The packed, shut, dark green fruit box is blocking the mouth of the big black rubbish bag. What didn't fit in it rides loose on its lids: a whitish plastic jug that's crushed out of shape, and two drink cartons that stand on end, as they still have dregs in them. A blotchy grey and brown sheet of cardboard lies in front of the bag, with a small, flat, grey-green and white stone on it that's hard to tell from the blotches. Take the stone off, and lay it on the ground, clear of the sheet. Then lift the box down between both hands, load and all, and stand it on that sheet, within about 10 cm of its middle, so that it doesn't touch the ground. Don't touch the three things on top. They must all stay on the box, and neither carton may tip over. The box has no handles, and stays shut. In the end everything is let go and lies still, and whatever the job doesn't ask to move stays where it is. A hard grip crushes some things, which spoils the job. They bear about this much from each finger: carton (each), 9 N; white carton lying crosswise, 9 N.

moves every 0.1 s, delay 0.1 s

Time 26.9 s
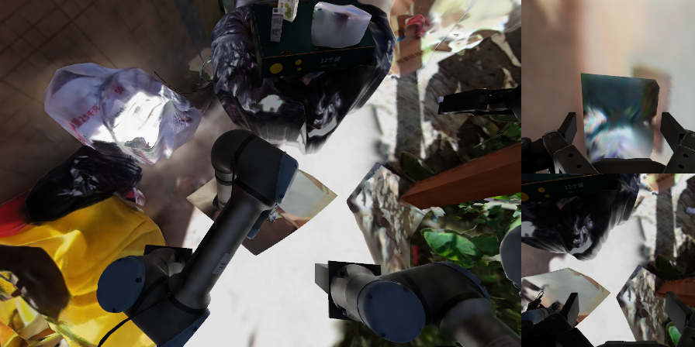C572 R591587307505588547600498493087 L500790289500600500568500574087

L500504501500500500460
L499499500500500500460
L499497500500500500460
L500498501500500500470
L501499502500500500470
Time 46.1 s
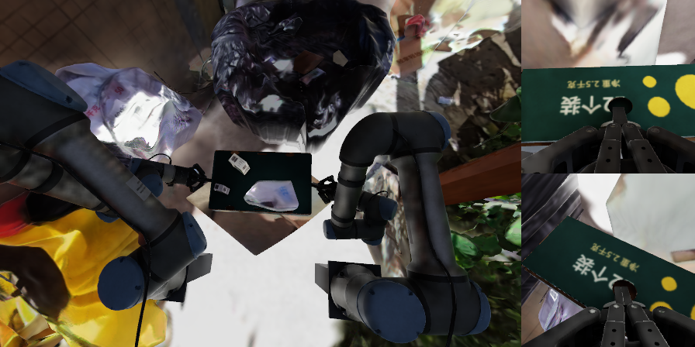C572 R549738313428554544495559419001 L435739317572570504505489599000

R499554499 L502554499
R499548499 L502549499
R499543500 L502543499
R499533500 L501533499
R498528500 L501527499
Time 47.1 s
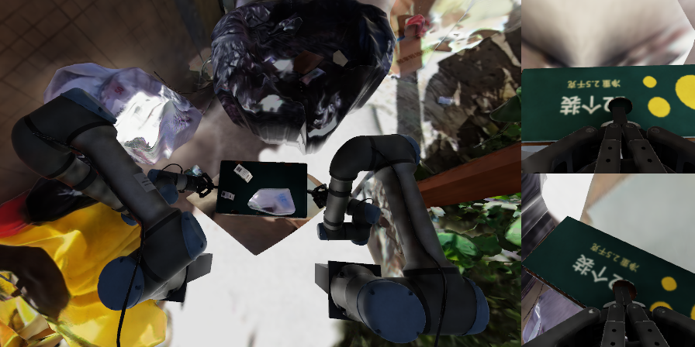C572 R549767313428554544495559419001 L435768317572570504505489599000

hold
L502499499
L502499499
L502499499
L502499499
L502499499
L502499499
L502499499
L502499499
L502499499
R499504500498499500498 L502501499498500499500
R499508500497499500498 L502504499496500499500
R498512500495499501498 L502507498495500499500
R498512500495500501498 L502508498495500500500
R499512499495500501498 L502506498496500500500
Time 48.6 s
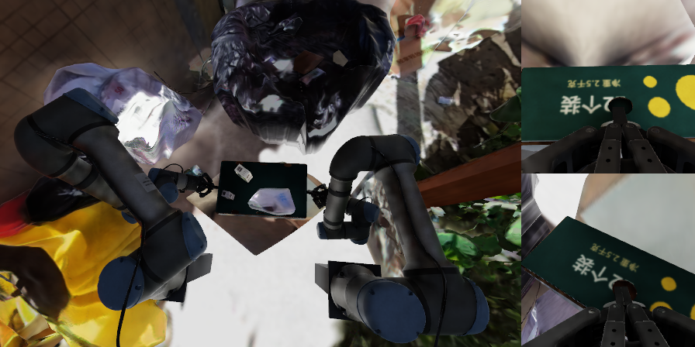C572 R549770313428556541495555417001 L435770317572570501505493600000

R499510499497500500498 L502505498496500500500
R499508500 L502503498
R499506499 L501503499
R500503500 L500501499
R501501499 L499501499
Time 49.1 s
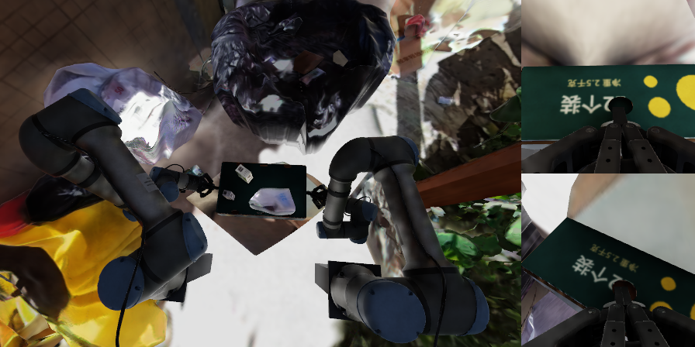C572 R549774313428557539495552415001 L435772317572570498505497600000

R503500499 L497500499
R505500500 L494500500
R504500500 L495500500
R502499501 L497499501
R500498501 L499499501
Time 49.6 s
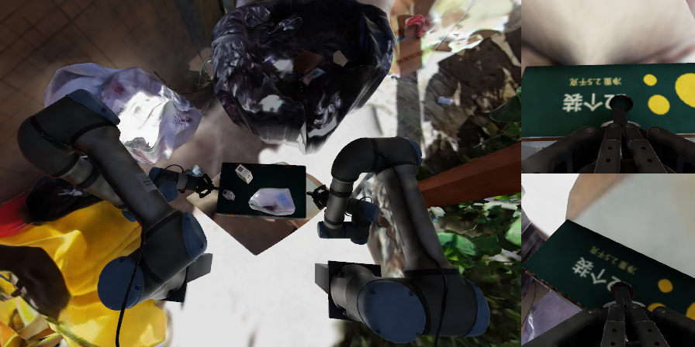C572 R550774312428557539495552415001 L434773316572569498505498600000

R500498501 L499499501
hold
hold
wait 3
R504496500500500500514 L495496501500500500514
R509492500500500500506 L491492501500500500507
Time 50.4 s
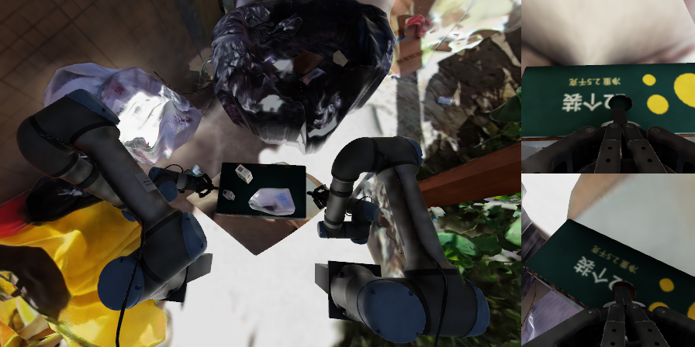C572 R550774312428557539495552415001 L433772317572570498505497600000

R517478499500500500528 L483477501500500500530
R521467499500500500517 L480466501500500500518
R520450499500500500540 L480450501500500500540
R516443500500500500538 L484444501500500500537
R512442499500500500540 L488443500500500500540
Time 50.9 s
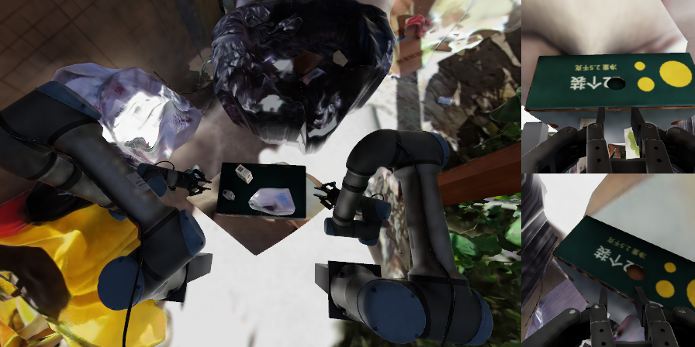C572 R558760312428557539495552415036 L426759317572569498505497600034

R511448500500500500538 L488448501500500500540
R508463500500500500534 L492463500500501500536
R505475500500500500522 L494475500500501500524
R502490500500500500510 L498490499500500500511
R501496500 L499496500
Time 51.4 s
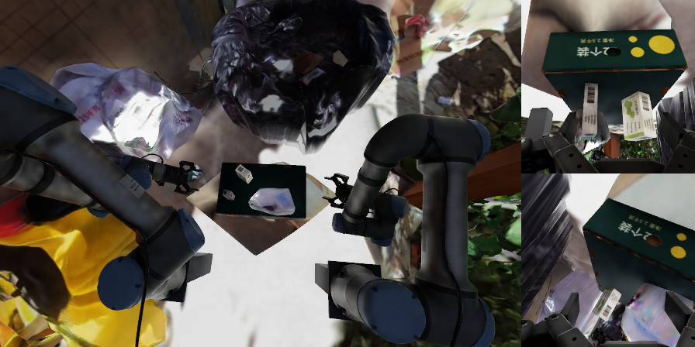C572 R561742312428557539495552415087 L422740317572570498506497600086

hold
hold
hold
hold
hold
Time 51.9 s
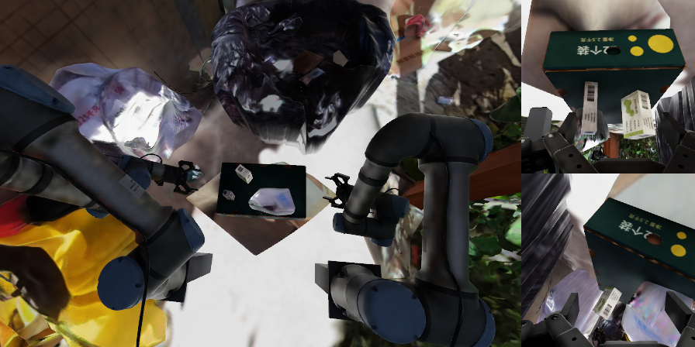C572 R561742312428557539495552415087 L422740317572570498505497600087

hold
hold
hold
hold
hold
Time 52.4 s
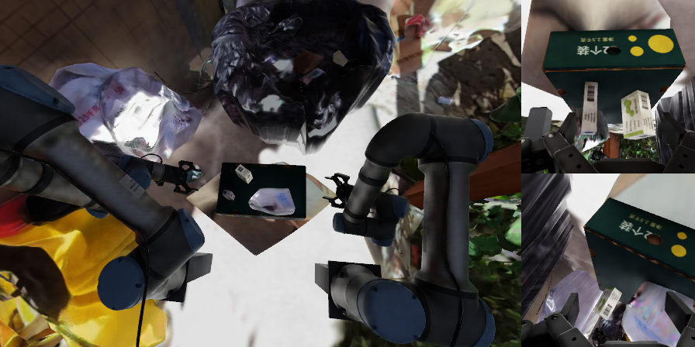C572 R562742312428557539495552415087 L422740317572570498505497600087

hold
hold
hold
hold
hold
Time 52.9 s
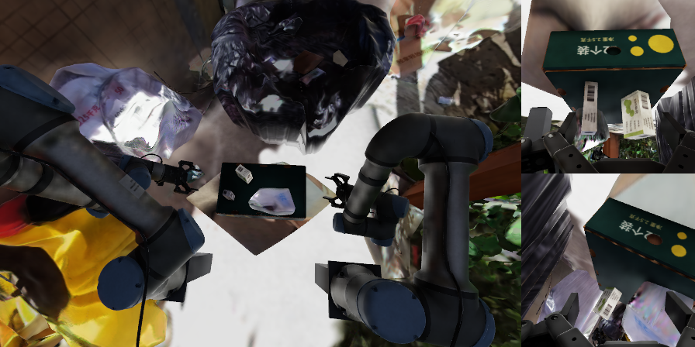C572 R562742312428557539495552415087 L422740317572570498505497600087

done
